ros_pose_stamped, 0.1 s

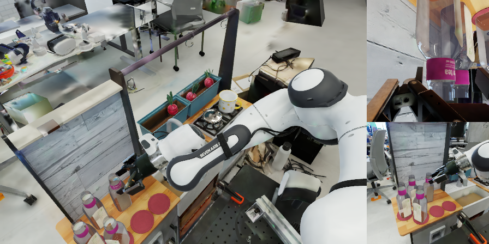R 618 124 169, 45 69 -57, -83 55 1, 72. Camera 153 295 919, 48 -52 -71, -74 -68 0
pose: {position: {x: 0.6180, y: 0.1243, z: 0.1694}, orientation: {x: -0.417, y: 0.782, z: 0.222, w: 0.406}}
gripper: {position: 0.0723}

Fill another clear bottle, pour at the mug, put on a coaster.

pose: {position: {x: 0.6352, y: 0.1339, z: 0.1532}, orientation: {x: -0.409, y: 0.786, z: 0.215, w: 0.411}}
gripper: {position: 0.0721}
